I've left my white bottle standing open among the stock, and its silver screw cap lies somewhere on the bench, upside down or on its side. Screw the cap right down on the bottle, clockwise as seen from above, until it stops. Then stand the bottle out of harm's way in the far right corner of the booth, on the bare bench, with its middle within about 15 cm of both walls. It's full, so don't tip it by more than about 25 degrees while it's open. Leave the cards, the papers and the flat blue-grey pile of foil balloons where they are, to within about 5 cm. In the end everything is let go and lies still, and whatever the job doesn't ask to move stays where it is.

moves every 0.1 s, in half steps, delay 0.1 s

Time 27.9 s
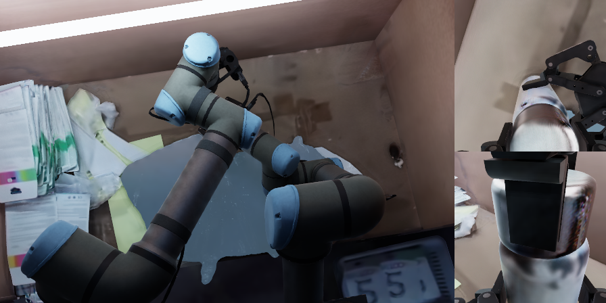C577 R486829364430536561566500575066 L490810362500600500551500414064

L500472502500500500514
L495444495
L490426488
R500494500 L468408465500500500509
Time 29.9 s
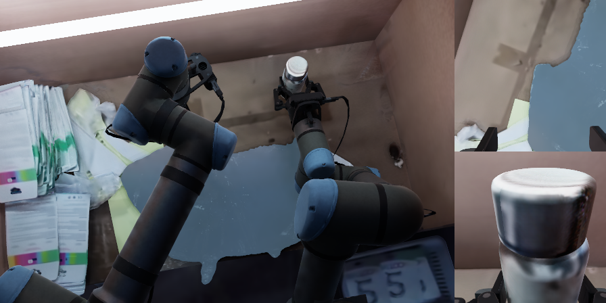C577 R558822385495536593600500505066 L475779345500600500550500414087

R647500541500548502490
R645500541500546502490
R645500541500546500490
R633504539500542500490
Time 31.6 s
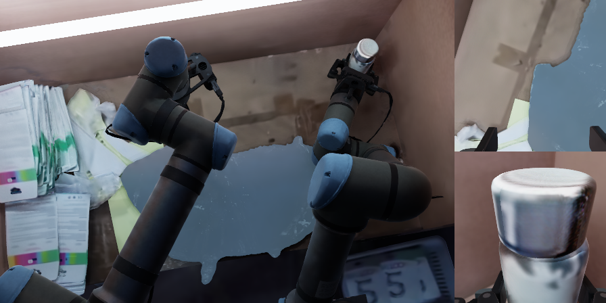C577 R603829398541536584590500456066 L475780345500600500551500414087

R496496491500500500522
R491492484500500500516
R481484462
R472476447
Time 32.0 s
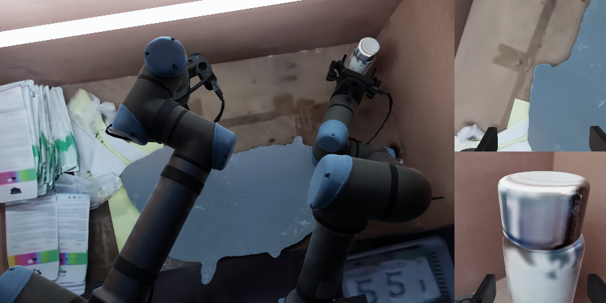C577 R603828396541536584590500456088 L475780345500600500551500414087

R463464431
R458454426
R452442421
R449436418
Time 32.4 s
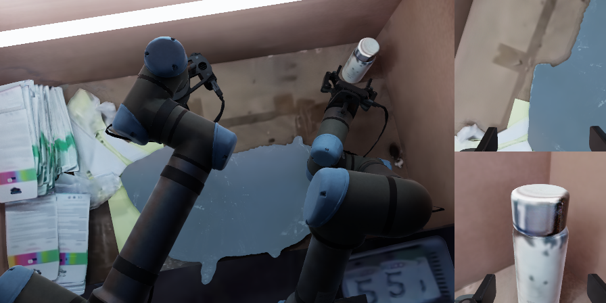C577 R595820383541536584590500456088 L475780345500600500551500414087

R460448437
R472464454
R488484479
R494494491
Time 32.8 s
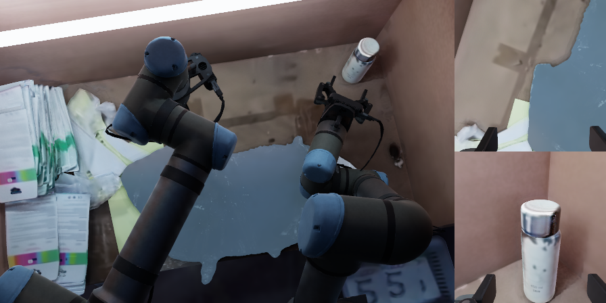C577 R590812373541536584590500456088 L475780345500600500551500414087

hold
hold
hold
hold
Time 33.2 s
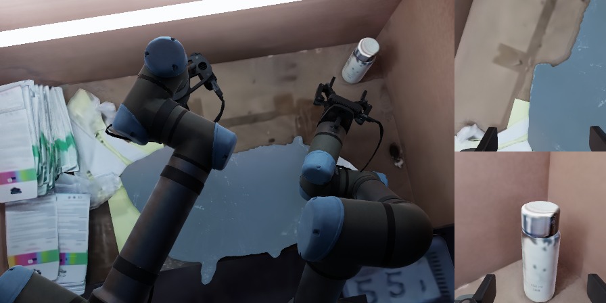C577 R590812374541536584590500456088 L475780345500600500551500414087

hold
hold
hold
hold
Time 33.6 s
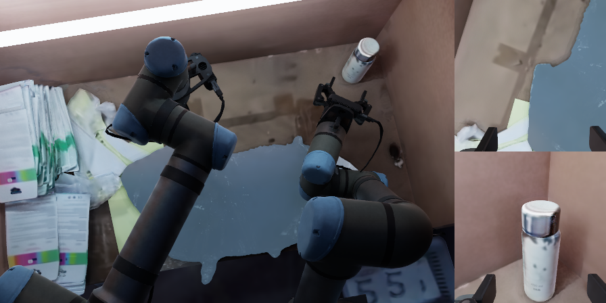C577 R589812374541536584590500456088 L475780345500600500551500414087

hold
hold
hold
hold
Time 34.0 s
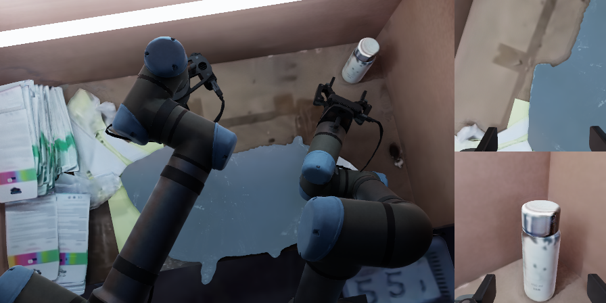C577 R589812374541536584590500456088 L475780345500600500551500414087

done
